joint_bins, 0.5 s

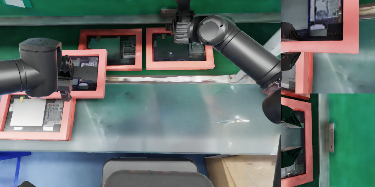R joints -77 -28 77 -71 -116 35 -56, 670 -113 133, 58 0 -82, 0 -100 0, 45. L joints 44 136 29 -121 46 54 -45, 388 326 108, -1 25 -97, -100 -1 1, 24. Camera 149 1 852, 30 5 -95, 2 -100 -4

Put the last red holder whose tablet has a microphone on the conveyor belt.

128 128 128 128 128 128 128 106 130 127 113 163 106 94 110 31
